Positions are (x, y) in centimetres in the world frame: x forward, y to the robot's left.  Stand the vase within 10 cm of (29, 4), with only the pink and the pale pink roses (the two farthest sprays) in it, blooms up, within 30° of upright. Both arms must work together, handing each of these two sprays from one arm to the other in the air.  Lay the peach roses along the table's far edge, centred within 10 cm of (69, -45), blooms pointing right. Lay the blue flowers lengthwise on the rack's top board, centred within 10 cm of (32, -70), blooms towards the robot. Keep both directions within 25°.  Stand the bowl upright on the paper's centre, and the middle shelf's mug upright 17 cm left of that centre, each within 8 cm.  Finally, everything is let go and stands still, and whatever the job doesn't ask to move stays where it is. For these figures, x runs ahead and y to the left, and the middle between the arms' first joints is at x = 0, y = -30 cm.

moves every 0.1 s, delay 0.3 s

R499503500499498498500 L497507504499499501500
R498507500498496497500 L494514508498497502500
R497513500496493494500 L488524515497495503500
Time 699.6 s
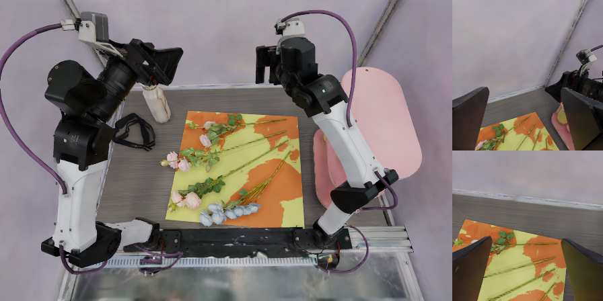C560 R528624398487530594599499514087 L462581367548478585580473447087

R495519500495489491500 L483528518497493504500
R495521500495488489500 L479526518499492505500
R495523501494487489493 L480523516501493505500
R496522500495486488493 L480521516502493505500
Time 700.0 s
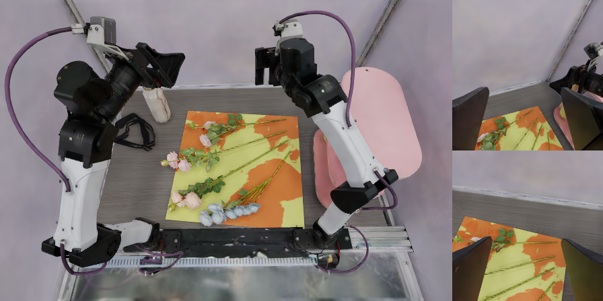C560 R528626397485533593599498517087 L460589370546485587582471451087

R495521500495486489494 L480521516502493505500
R496518501496488490500 L486511511504495504500
R496518500496488491500 L486511512504495505500
R496519501496487490500 L484512513504495505500
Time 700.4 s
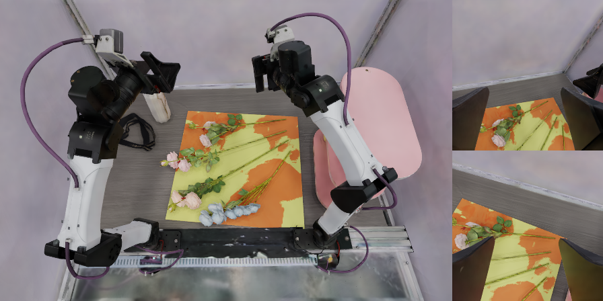C560 R526633397478540589595490528080 L454602377539495592588472461087

R496523501495486489500 L479517516503493506500
R496519501495488491500 L482512513504494505500
R496521501495488490493 L483513514503494505500
R496523500495487490493 L482513515504494505500
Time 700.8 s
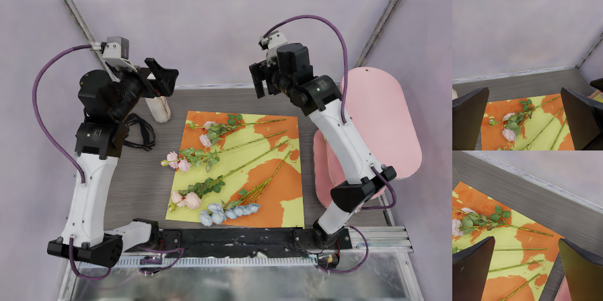C560 R525638397473546585591483538080 L450612382534500594591475467087

R496523500495486489495 L478518518503492505500
R497519500496488491500 L481513515503494505500
R497521500496488491500 L481513516503494505500
R497522500496487491500 L481514518504494505500
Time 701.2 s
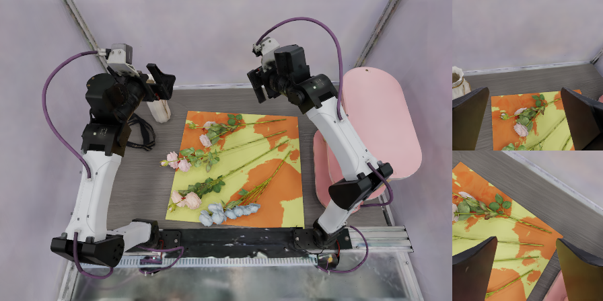C560 R524644397468552579585478549074 L445621387529506596594478473087

R497524500495486490500 L478523522502493506500
R497520500496488492500 L482519519502494505500
R497522500495488491493 L482518520502493505500
R497522499495487491493 L481517520503493506500
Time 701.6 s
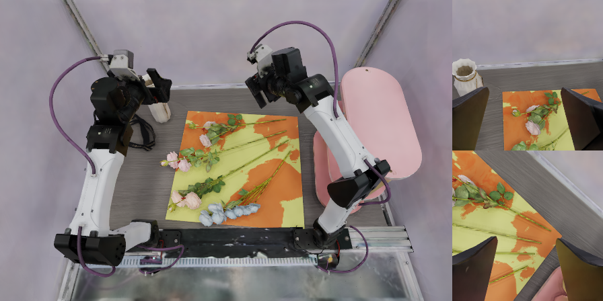C560 R523649397465558573577474558073 L440630391523510597596481479087

R498524499495485490495 L477521522503492506500
R498520499496488492500 L479517519503493505500
R498520499496487492500 L479518519502493506500
R498521498496487492500 L480517519503494506500
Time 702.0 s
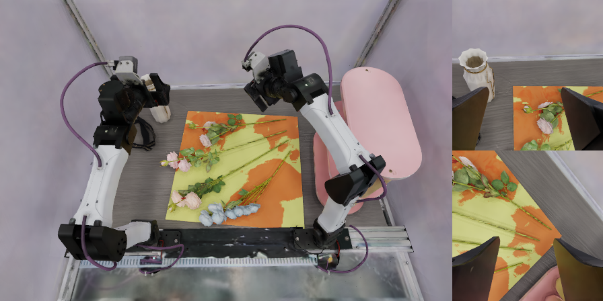C560 R522656396463565566568471567067 L436640396517515597598485485087

R497525498495485490500 L477521521503493507500
R498523498495487492500 L480517519502494505500
R498524498494487491493 L480519519502494506500
R499524497495486492493 L479517520503493506500
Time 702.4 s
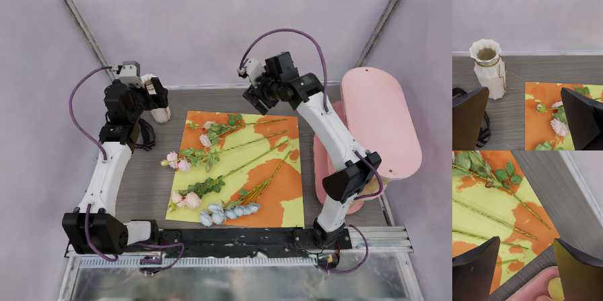C560 R522661396461570560558468575067 L431650400510520598599489492087

R499525497495485491495 L476522521503493506500
R499519498496487493500 L479517518503493505500
R498522497495487492500 L481519519504494505500
R498526497494485491500 L483519520505495505500
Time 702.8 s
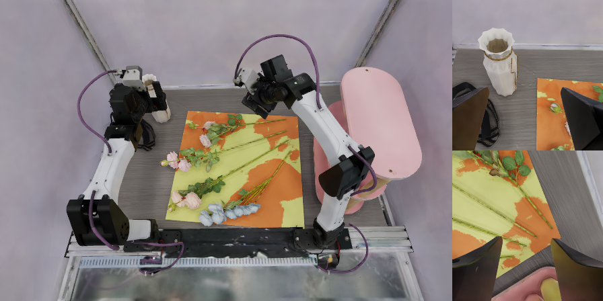C560 R521668396462576552547468582061 L426660405504524597600493498087

R498527497494484491500 L483520522506495505500
R497531496493481489493 L485520521507496504500
R496533495492479488493 L489514519508497503500
R496536494491476487491 L492500514510498502500
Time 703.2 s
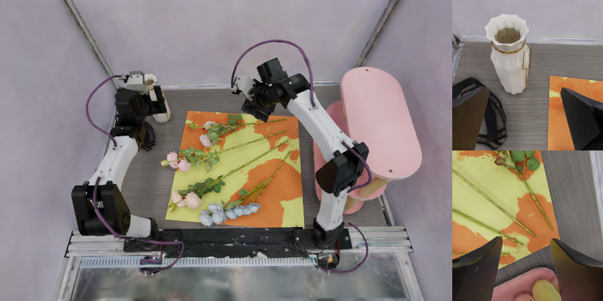C560 R521675396463582544534468588061 L421671410498527596600497503087

R496537494491475486500 L494488510510499502500
R496535493492474486494 L494483507509499502500
R495534492492474487500 L495483505508499502500
R495532492492474487494 L495486504506499501500
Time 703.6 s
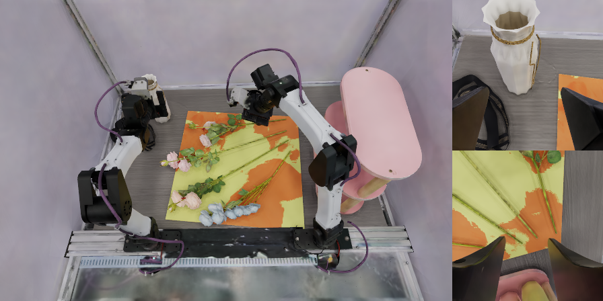C560 R522687395468590530515473595052 L420681413496528596600499505087

R496529493493476488500 L495488504505499501500
R498522494494480490500 L495490503504499501500
R499517494495483491500 L497493502503500501500
R500511495497485493500 L499495501
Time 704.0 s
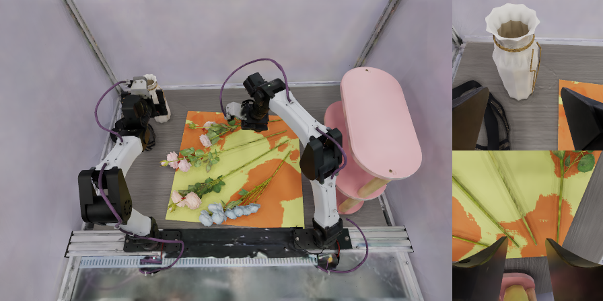C560 R521700394476596516491482598046 L419679414495524597600499505087

R500509495497487494500 L500498501
R500509495497489494500
R500510495496491494500
R500508495496492495500
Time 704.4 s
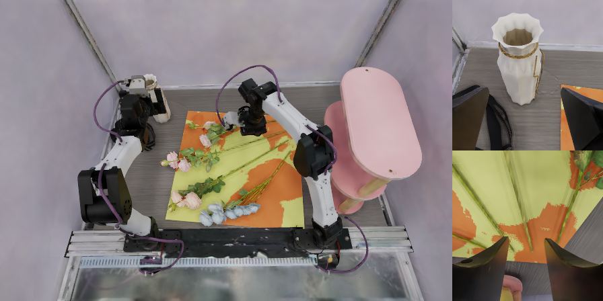C560 R520707393482598508475487596045 L418677415494520598600500506087

R500506495497493496495
R500504495497493496495
R500504495497493496500
R500504495497494496500
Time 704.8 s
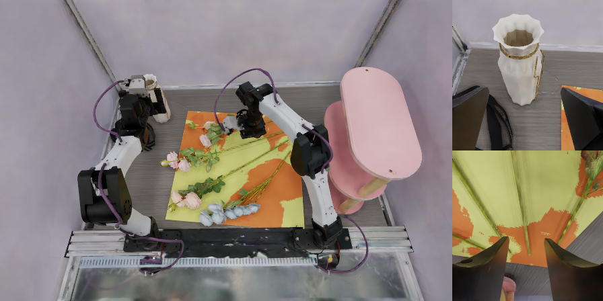C560 R520711393485599505468491594044 L418677415494520598600500506087

R500502495497495497500
R500498495498496498500
R500496496498497499500
R500496496499497499500
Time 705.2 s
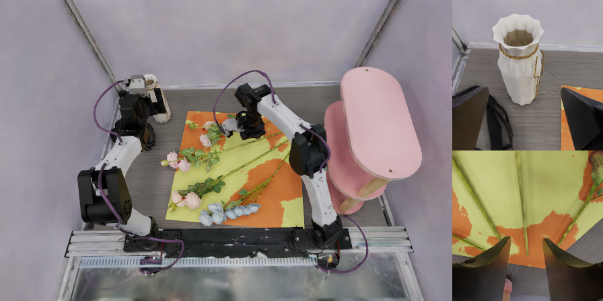C560 R520712393488599503464493593040 L418677415494520598600500506087

R500496496499498499500
R500497496
R500498497
R500498498
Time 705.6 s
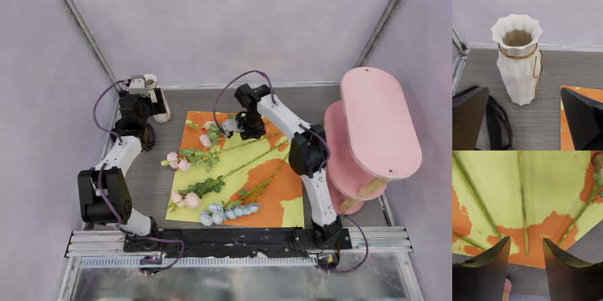C560 R521712393488599503463493593040 L418677415495520598600500505087

hold
hold
hold
hold
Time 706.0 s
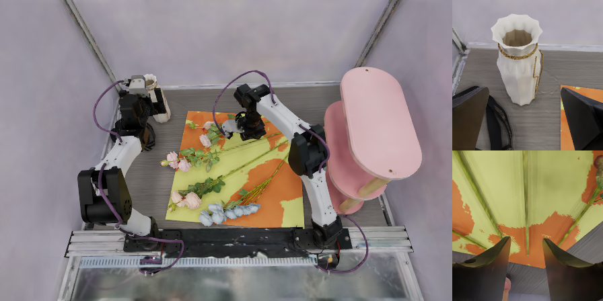C560 R520712392489599501462494592040 L418677415495520598600500505087

R498507500 L499503505501499500500
R495515500500499500500 L497505511502499500500
R492529499500499500488 L494510523505498500500
R490542499500499500488 L491510533509498500500
R491542500500499500491 L491502532511498501500
R491538503 L492491533513498501500
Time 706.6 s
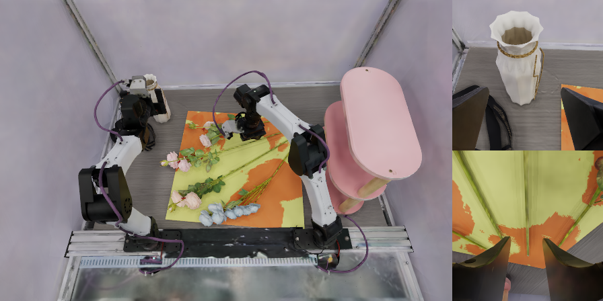C560 R520713391489599501461495592039 L418679416495521598600500505087

R492531505 L494479532514499501500
R494528505 L495473532515499501500
R496524503 L495477525512499501500
R497521502 L496482520509499500500
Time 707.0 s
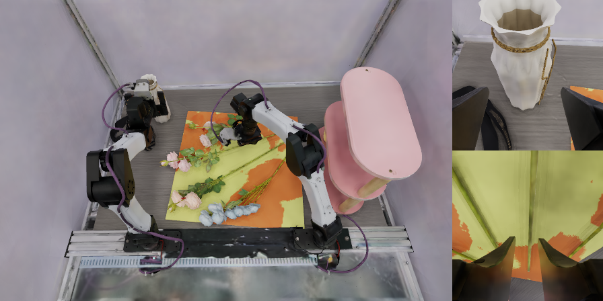C560 R518722390490600500459496591029 L416689424494522597600500507087

R499518501 L497483518508499500500
R499516500 L498482517508499500500
R500515500 L498484516507499500500
R500515499 L498486514506499500500
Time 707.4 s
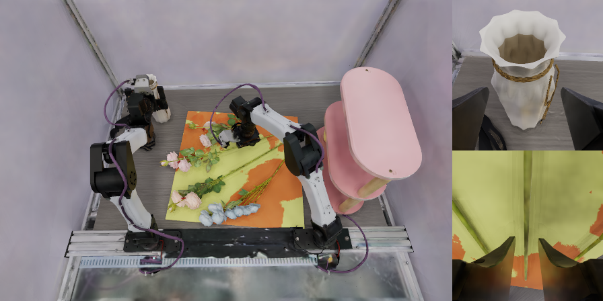C560 R517726391489599501459494591029 L415688431493515599600500507087

R501515498 L498485514506499500500
R501514498 L498485514506499500500
R501513497 L498485512505499500500
R501512498 L499486509505499500500
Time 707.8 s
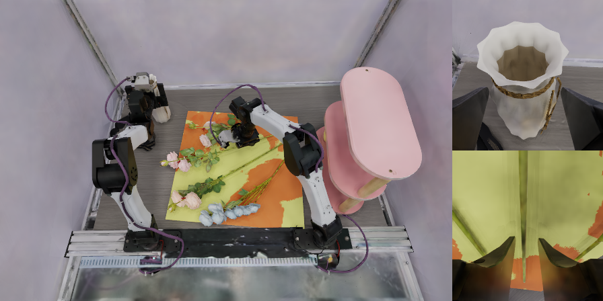C560 R516727392489599502459494591029 L414688434493513599600500507087

R501512498 L499486506505499500500
R501510498 L499487504504499500500
R501506499 L499487504504499500500
R500502500500501500471 L499487504504499500460
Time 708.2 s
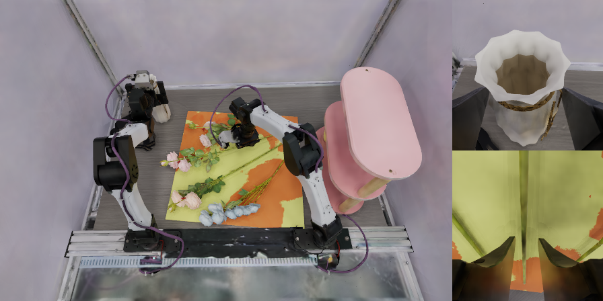C560 R516729391489599502459494591029 L414687436493512599600500507087

R500499500500501500471 L499488504504499500460
R500499500500501500482 L499491503503499500460
L499492503503500500460
L499492502503500500460
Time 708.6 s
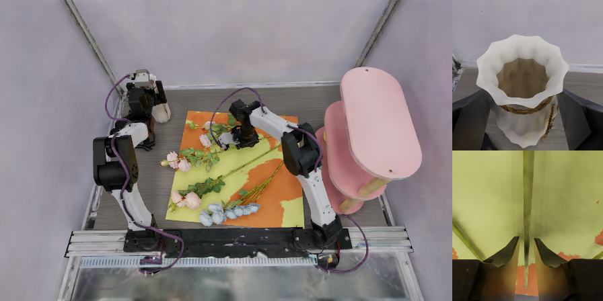C560 R516731391489599501459495591011 L414686437493512599600500507075

L499492502503500500460
L500492501
L499492501
L499493501
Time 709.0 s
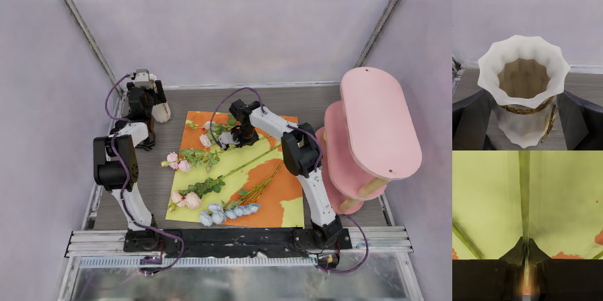C560 R516731391489599501460495591002 L414686437493511599600500507073

L499493501
L500493501
L500493501
L500493501
L500493501
L500494501
L500494501
L500494500
L500494500
L500494500
L500494500
L500494500
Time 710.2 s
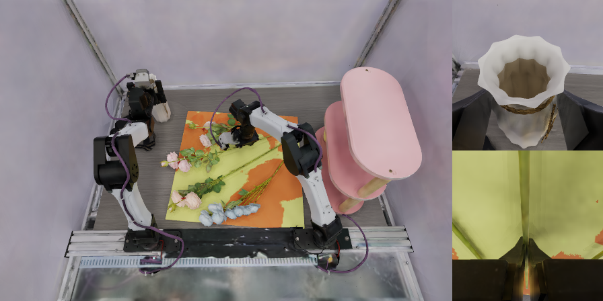C560 R516731391490599501460495592002 L414686437493511599600500507073

L500495500
L500495500
L500495500
L500496500
L500497500
L501497500
L501497500
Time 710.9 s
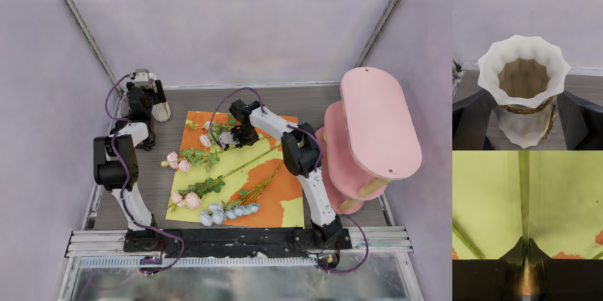C560 R516731391490599501460495592002 L414685438493510599600500507073

L501497500
L501498500
L500497500
R499493500 L500493500
R499488500 L501488500
R499476497500497503498 L500477497
R499466494500494505498 L500468493
R499459485499489510498 L499469477499499500490
R496449481499485515498 L498471462499498500490
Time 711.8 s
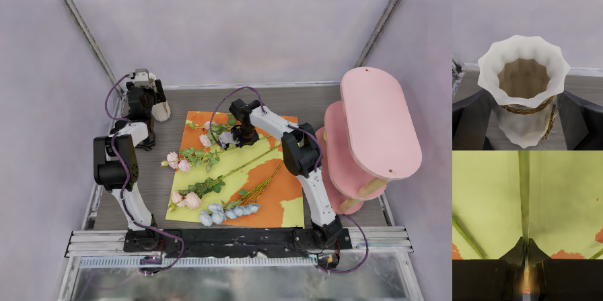C560 R517729391490599501460495592002 L414685438493509599600500507073

R495452484500486515498 L498479465
R493457482500487516498 L497497458497497500490
R493467480498487515498 L495517456494497500490
R493473477496487515498 L494533451491496499490
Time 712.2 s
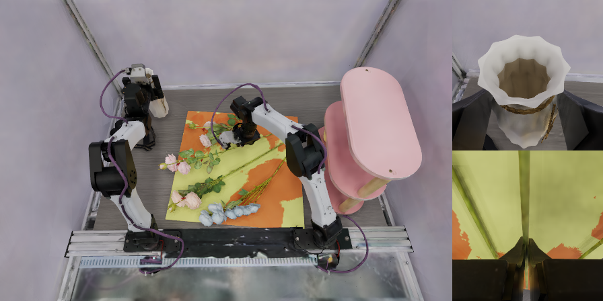C560 R516722388485599498454495588002 L414674434493506600600500507073

R488467477495488517498 L493531448492496499490
R484460477496490520498 L493520449495496500490
R481457478496492521498 L494513450497496500490
R478452481496494522498 L495511449498496500490
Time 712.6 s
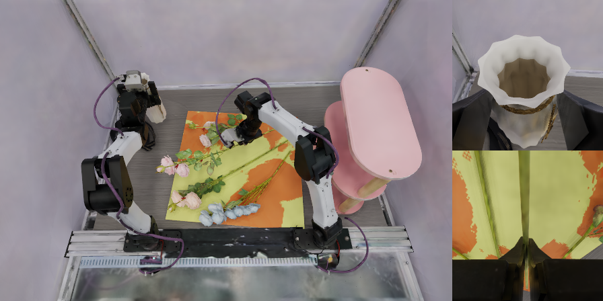C560 R514713383474596494446490583002 L413673422491506599600500509073

R475449483496496523498 L495514449497496500490
R474448486496498523498 L495520451496496500490
R473446486496500524498 L494523451494496499490
R473444487495502524498 L494527451493496499490
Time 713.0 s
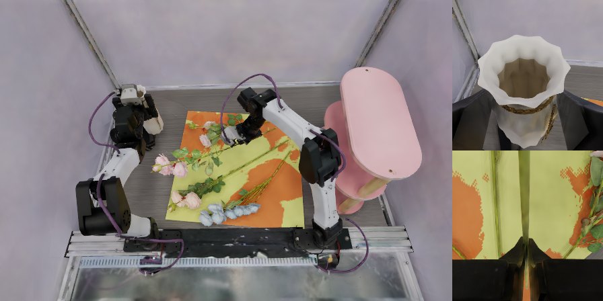C560 R509705378461591487443487581002 L412672407488505599599500512073

R473444488494504523498 L494531451491496499490
R471441489493506523498 L495535451490496499490
R471440489492508524498 L496539453489497499490
R473445490493508522498 L496541460489497498490
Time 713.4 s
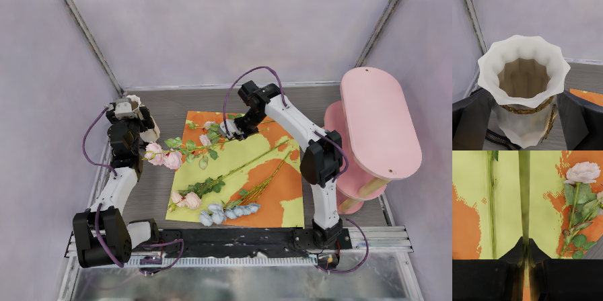C560 R502695376447583484445481582002 L411669393485500599599500515073

R473444492493508522498 L497547470488498498490
R470439496494509523498 L499551479487499498490
R469438498496508523498 L500553486487500498490
R468435497496508524498 L501554491487501498490
